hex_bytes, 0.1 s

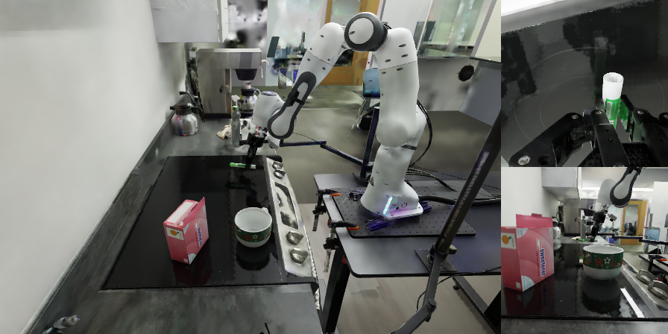R -9 607 1065, -24 97 5, -20 0 -98, 17. Camera 670, 0 50 87, 100 0 0

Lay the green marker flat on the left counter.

8388A17C37F78077E2FFE
